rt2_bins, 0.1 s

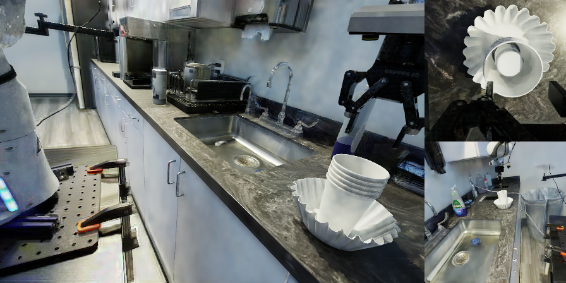R 584 -310 200, 1 2 -100, -27 96 2, 64. Camera 194 -481 300, 43 81 -40, 90 -42 11

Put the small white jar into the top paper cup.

0 128 128 131 128 128 128 0
